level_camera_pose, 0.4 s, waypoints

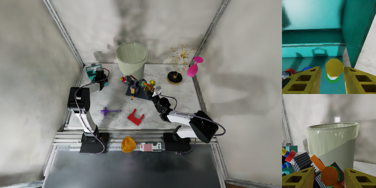R 73 693 482, -41 -15 90, 90 7 43, 35. L -333 844 676, -24 57 79, 96 0 29, 27. Camera 952, 2 86 51, 100 -2 0
R518673370459485590590507543035 L417711419476557579596500529027

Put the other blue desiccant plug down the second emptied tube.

R518673370459486590590507543027 L417711420476557579596500529022
